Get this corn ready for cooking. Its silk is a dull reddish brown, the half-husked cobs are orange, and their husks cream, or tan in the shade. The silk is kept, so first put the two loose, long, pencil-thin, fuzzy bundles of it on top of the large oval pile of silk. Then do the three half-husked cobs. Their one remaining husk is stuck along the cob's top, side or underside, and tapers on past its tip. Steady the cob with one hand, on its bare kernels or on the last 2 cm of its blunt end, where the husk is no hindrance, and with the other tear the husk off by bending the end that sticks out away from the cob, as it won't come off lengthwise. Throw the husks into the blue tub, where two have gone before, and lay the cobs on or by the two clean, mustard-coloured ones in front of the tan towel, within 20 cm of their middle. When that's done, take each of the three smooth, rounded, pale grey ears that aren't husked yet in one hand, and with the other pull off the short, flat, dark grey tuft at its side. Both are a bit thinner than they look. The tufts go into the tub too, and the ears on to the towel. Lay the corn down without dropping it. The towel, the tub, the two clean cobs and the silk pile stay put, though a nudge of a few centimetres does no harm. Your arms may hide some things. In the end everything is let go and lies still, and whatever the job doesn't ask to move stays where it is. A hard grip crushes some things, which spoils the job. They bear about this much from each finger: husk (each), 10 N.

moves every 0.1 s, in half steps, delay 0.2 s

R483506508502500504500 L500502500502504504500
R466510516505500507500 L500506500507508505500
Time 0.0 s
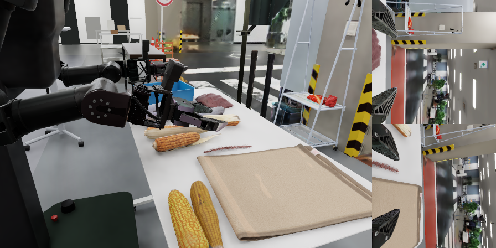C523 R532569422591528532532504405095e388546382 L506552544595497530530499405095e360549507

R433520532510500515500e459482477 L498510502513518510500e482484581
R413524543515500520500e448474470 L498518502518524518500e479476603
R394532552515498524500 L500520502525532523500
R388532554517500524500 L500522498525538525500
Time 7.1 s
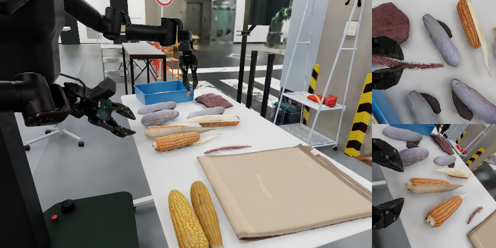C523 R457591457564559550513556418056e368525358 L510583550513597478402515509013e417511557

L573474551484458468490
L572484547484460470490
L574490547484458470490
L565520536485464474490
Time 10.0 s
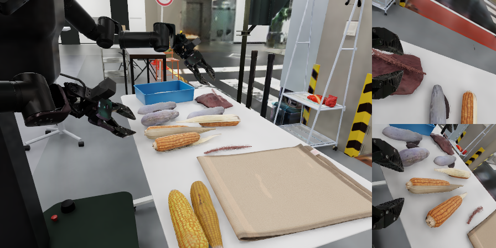C523 R457591457564559550513556418056e368525358 L534578559564575481431545443034e408521554

L488514370476480501500
L488512372476480501500
L488514370476480501500
L490514372476480501500
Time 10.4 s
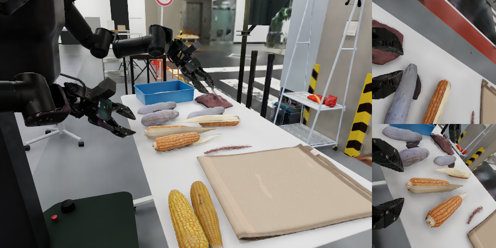C523 R457591457564559550513556418056e368525358 L531582533566572479440533427034e404531545

L488514372476480501500
L488514374476480501500
L488516374474480503500
L487516377474478503500
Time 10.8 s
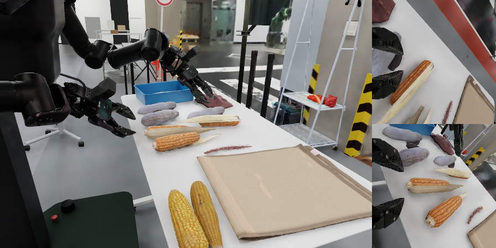C523 R457591457564559550513556418056e368525358 L529585508568569477452519415034e403541529

L487516377476478501500e489522411
L486518375476480503500e485516415
L485520379476480503500
L486518373474480503500
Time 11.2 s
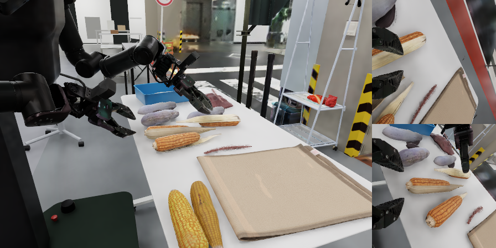C523 R457591457564559550513556418056e368525358 L526588483571566477466503406034e402547511

L484522391480482504500
L489518399482482502500
L494512420486486502500
L492512438490492501500
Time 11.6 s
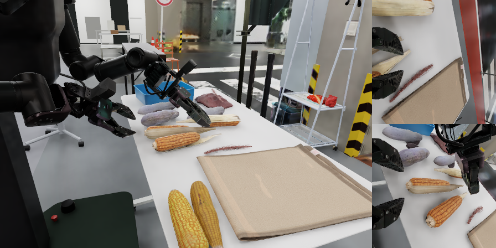C523 R457591457564559550513556418056e368525358 L524592459573564476480486403034e400548503

L500504466494494499500
L499504478e514496514
L503500494e514496514
L506498503
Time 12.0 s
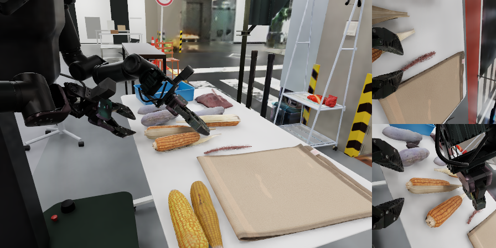C523 R457591457564559550513556418056e368525358 L522594447574563476486479403034e401548502

L505498505
L505498505
L504498503
L504498503
L502498504
hold
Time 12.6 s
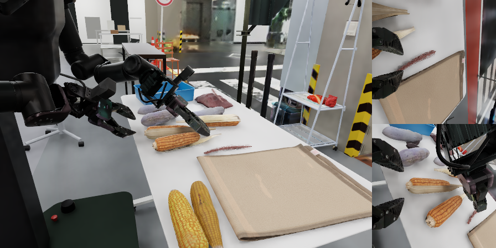C523 R457591457564559550513556418056e368525358 L522594447574563476486479403034e403547504

hold
L522516495
L539530489
L531528486500500502500e546480510
L527522491e544480513
L528522495
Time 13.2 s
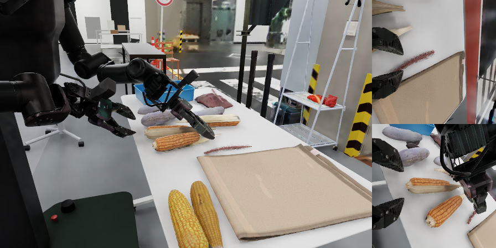C523 R457591457564559550513556418056e368525358 L527597446575562477487479403034e407546503

L523522493
L517516490
L513512492
L509508493
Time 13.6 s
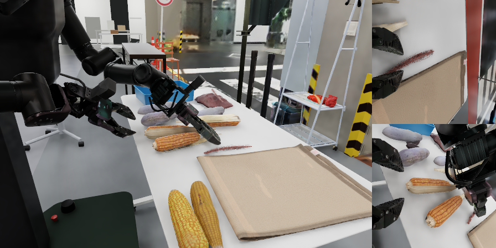C523 R457591457564559550513556418056e368525358 L532601445574563477487479403034e414542505

L509508493500500502500
L509510495e523484507
L511508495
L508508497
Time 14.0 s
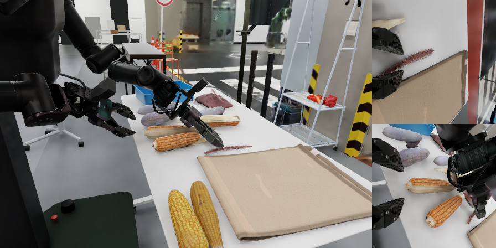C523 R457591457564559550513556418056e368525358 L534603444574563477488479403034e418540505

L502506500500500500487
L500502500500500500487
L498502500500500500469
L498504498500500500475e505496509
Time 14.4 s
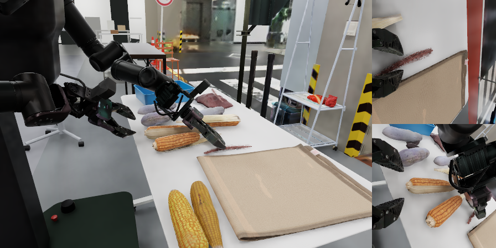C523 R457591457564559550513556418056e368525358 L536604443574563477488479403028e421538506

L496506502500500500485e505494509
L497508504502502502493
L497508504500500502495
L497506504
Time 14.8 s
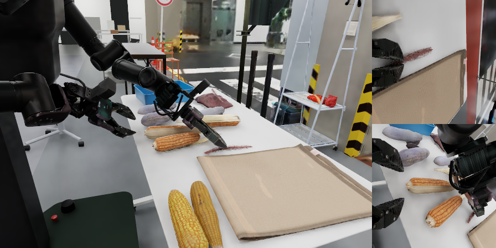C523 R457591457564559550513556418056e368525358 L536604443575562477487479403006e422537507

L496506502
L496506502
L496506502
L496506502
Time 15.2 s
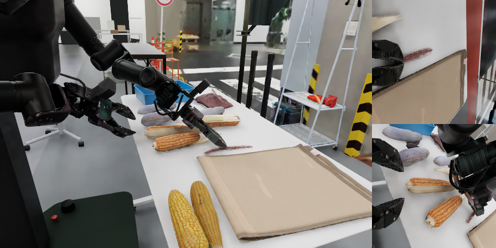C523 R457591457564559550513556418056e368525358 L536604443575562477488478403003e422537507

L496506502
L496504502
L494506503
L494506503
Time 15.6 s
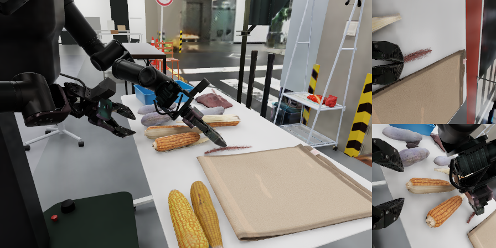C523 R457591457564559550513556418056e368525358 L536603443575562477488478403000e422537508

L494506501
L496506500
L496506500
L496506500
L496506500
L496506500
L496506500
L496506500
L492502499508504501532
L490498497514508498532
L487500490514512498527
L485498476512512499511
L485502476510510499500e515488504
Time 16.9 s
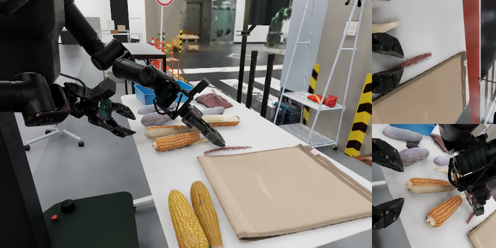C523 R457591457564559550513556418056e368525358 L535604445575563480486485402025e422537509

L485508474506508499500e515490504
L489508477502508500500
L489510479498506502500
L489512479498506502500
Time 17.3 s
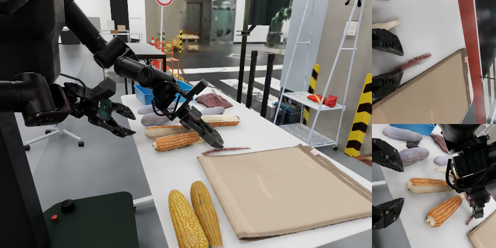C523 R457591457564559550513556418056e368525358 L534604445575564482482493402031e424535510

L490512483498504502486
L490510487498504502485
L491510493498504502488e507494509
L492512501498504502495
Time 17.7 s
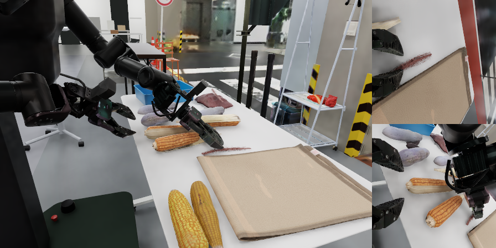C523 R457591457564559550513556418056e368525358 L534604444575564481481493402026e424535510

L493510505502504502481
L493510505502500502481
L495512509502500502488
L498514518
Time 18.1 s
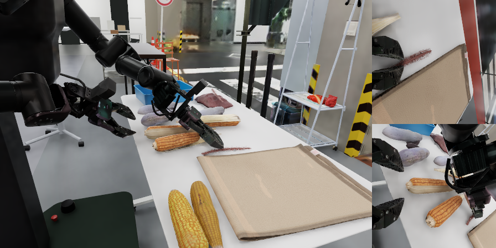C523 R457591457564559550513556418056e368525358 L533603442574563478479490403008e425534511

L498514518
L498514518
L498514518
L498514518
L498514518
L498514518
L498514518
L498514518
L498514518
L498514518
L498514518
L498514518
L498514518
L498514518
L498514518
L498514518
L494494519500496504500
L490474519499494506500
L484474516491488511536
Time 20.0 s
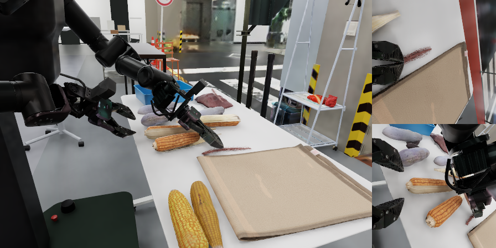C523 R457591457564559550513556418056e368525358 L533603442574563478479490403000e425534511

L487468496483486510536
L487472490483488510530
L495478493489494505512e503494512
L499478492488496503500e506492513
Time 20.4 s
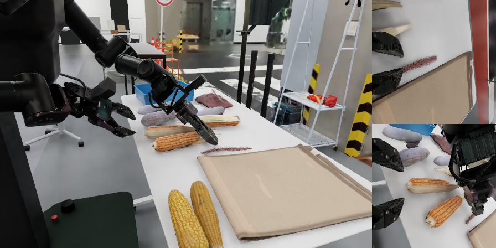C523 R457591457564559550513556418056e368525358 L528602446569570481489484402028e424535515

L499478494490494503500
L497476494489492505500
L495478493487492506500
L495480495489492505500
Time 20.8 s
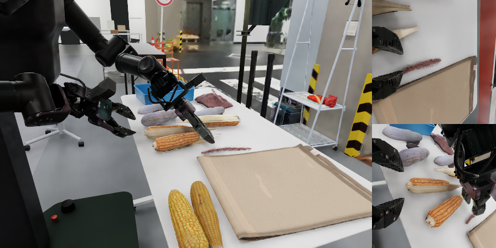C523 R457591457564559550513556418056e368525358 L526601446566572480495478403035e423535517

L499482492492494501500
L507482491496498497500e507494505
L507486491e509492507
L509484493
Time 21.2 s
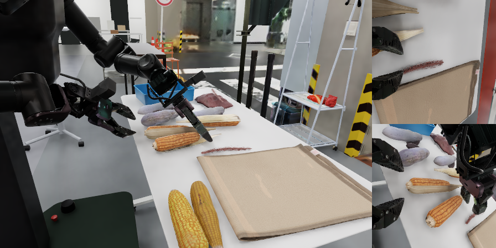C523 R457591457564559550513556418056e368525358 L524600446564574479501472404035e422536517

L509484491
L509484493
L507486493
L505490493
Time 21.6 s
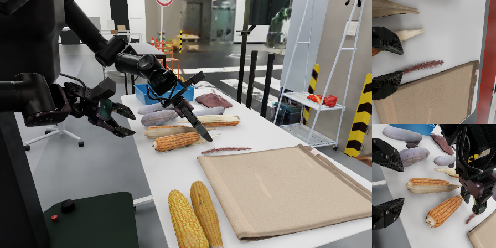C523 R457591457564559550513556418056e368525358 L524600446564574479501473404035e422535518

L503494496
hold
hold
hold
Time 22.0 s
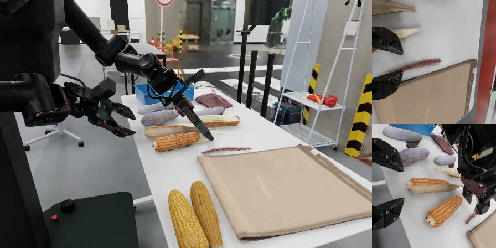C523 R457591457564559550513556418056e368525358 L525598446565573479500472404035e423535518

hold
L512506486498500500500
L523510477496498500500
L518508484
L515512492
L517516494
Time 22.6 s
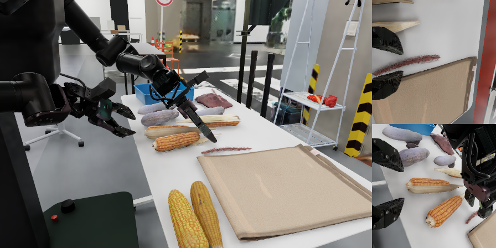C523 R457591457564559550513556418056e368525358 L528599442565573477501470405035e425534515

L515514492e517488490
L512514497e516486496
L510514501
L510514499
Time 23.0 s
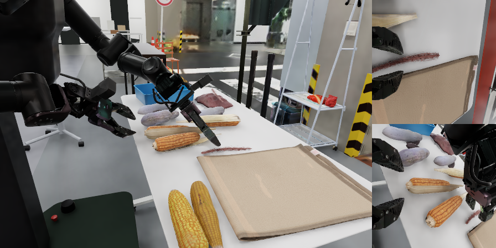C523 R457591457564559550513556418056e368525358 L531601440565573477501469405035e427533511

L510512499
L506512501
L502514502
L500510502
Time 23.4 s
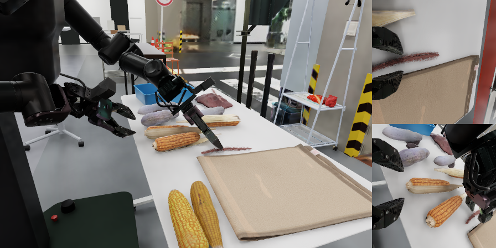C523 R457591457564559550513556418056e368525358 L532603440565573478501470405035e429531509

L498508502e505496507
L497508504500500500489e505494509
L497510506502500500489
L497510508502500500467
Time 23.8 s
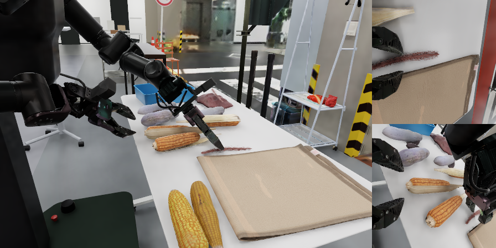C523 R457591457564559550513556418056e368525358 L533604439566572477501469405035e430531509

L495510505500500502472
L494508503500500502482
L496506500500500502491
L496506500500500500492
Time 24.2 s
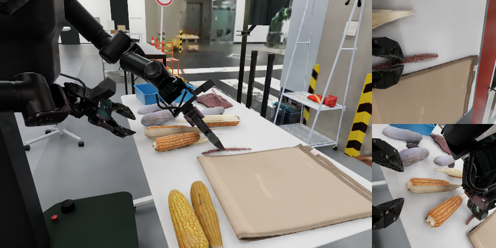C523 R457591457564559550513556418056e368525358 L533604440566572478501469405010e430530509

L496506500500500500492
L496506500500500500493
L496504500
L496504500
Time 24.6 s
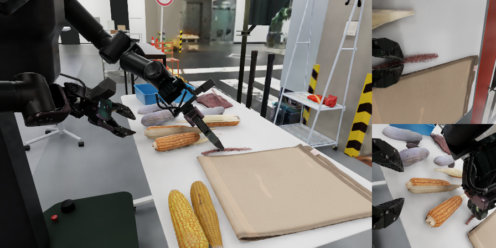C523 R457591457564559550513556418056e368525358 L533604440566572478501469405008e430530509

L496506500
L496504500
L496504500
L496504500
L496504500
L498504500
L498504500
L498504500
L498504500
L498504500
L498504500
L496490502
L497478504
L500468504
L508458503
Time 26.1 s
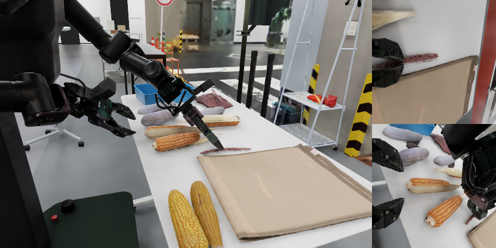C523 R457591457564559550513556418056e368525358 L532604440566572478501469405007e430531510

L514462500
L516472500
L512482502
L514482502
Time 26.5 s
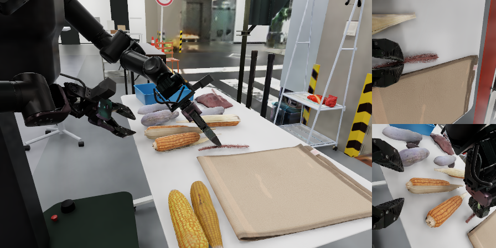C523 R457591457564559550513556418056e368525358 L531601441565573478501470405006e430530513

L510488501
L506492499
L502496500
L502496500
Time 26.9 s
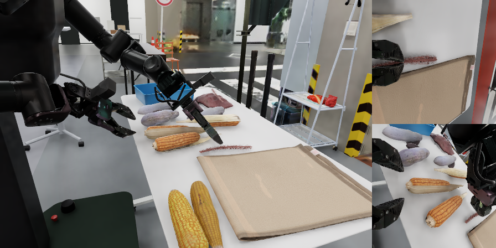C523 R457591457564559550513556418056e368525358 L532599441565572478501469405002e430530513

hold
hold
hold
hold
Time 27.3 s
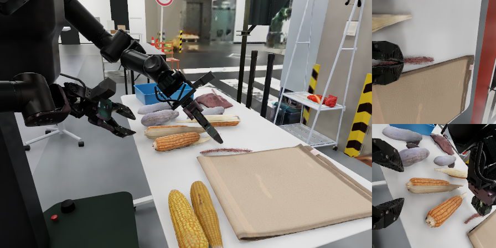C523 R457591457564559550513556418056e368525358 L532599441566572478501469405000e430530513

L491504495502504500532
L484508488502508500532
L482518486502510502527
L487522490502508502511
L491516495
L497514494
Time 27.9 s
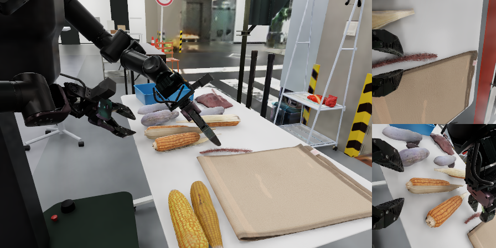C523 R457591457564559550513556418056e368525358 L530600439565572475497470405030e430530513

L501518496
L503520496
L503518496e509492493
L500512496e510490497
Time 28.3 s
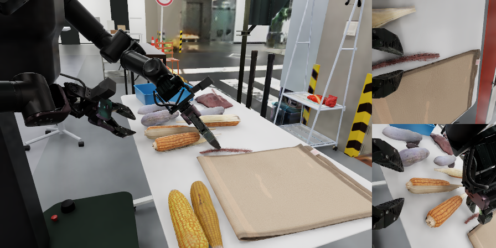C523 R457591457564559550513556418056e368525358 L530603438564572475496470405032e430530512

L500512502
L498518502
L496516502
L492516503
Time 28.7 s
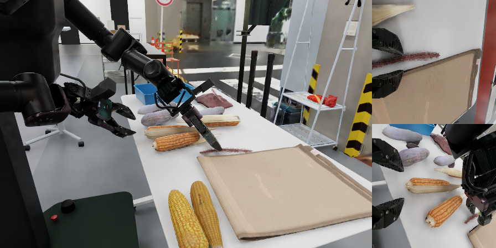C523 R457591457564559550513556418056e368525358 L532604437565572474495470405032e432529511

L490516503502500502490
L490518503502500502490
L488518503502500502470
L488518501502502504474
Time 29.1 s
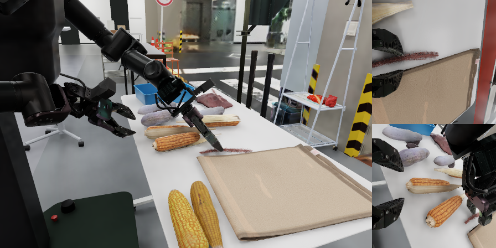C523 R457591457564559550513556418056e368525358 L532604437565571475496470405029e432529510

L488516499500502504484
L488514501500502504490
L488514501500500504491
L488514501500500504492
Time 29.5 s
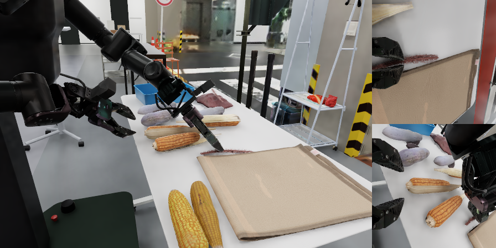C523 R457591457564559550513556418056e368525358 L533604438566571475496470405010e432529510

L488514499
L488514499
L488514499
L488514499
L488514499
L488514499
L488514499
L488514499
L488514499
L488514499
L488514499
L488514499
L488514499
L490504501
L490494501
L492484503
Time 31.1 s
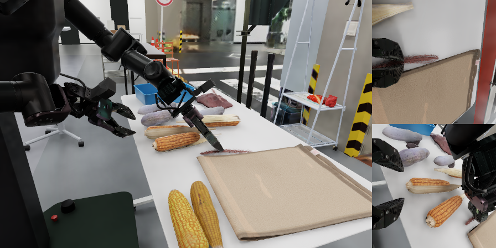C523 R457591457564559550513556418056e368525358 L532604438565571475496470405008e432529510

L499478504
L504470503
L506468503
L506478501
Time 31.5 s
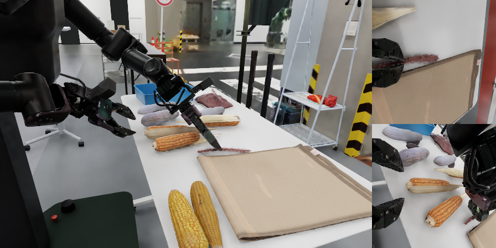C523 R457591457564559550513556418056e368525358 L530602438564573475496471404007e432528512

L506488501
L504496501
L504496501
L504496501
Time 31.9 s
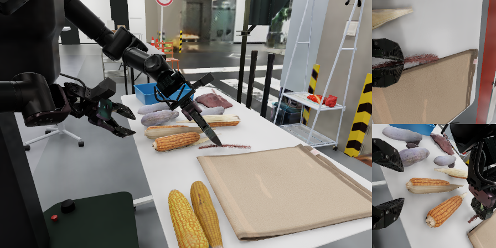C523 R457591457564559550513556418056e368525358 L531599438564573475496470405007e432528514

L502496502
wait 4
L500480504
L501460510
L503440540505508495495
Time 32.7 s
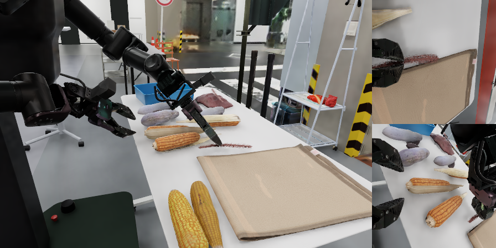C523 R457591457564559550513556418056e368525358 L531598438564573475496471405007e432527515

L503434570511514495495
L505456608517518492495
L505474622521524489495
L501492635523524491495
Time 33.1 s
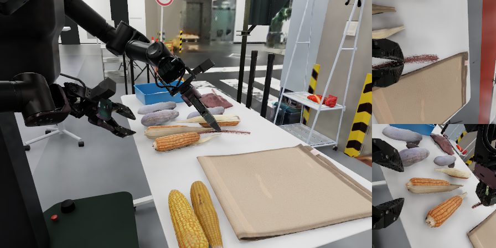C523 R457591457564559550513556418056e368525358 L531588449564573474489476404007e432523526

L500492633523524491495
L500492631525526491495
L498494633525526491495
L498494633523526491495e463464561
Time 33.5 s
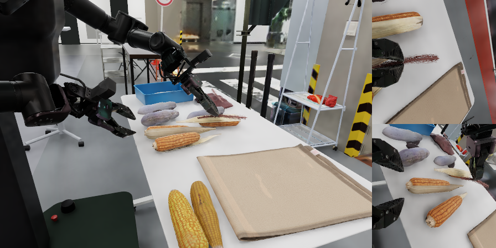C523 R457591457564559550513556418056e368525358 L531586475564572474470492405006e428514543

L497496635523524491495e461468555
L498494633523524493495
L498494633523524493495
L500494633523524491495
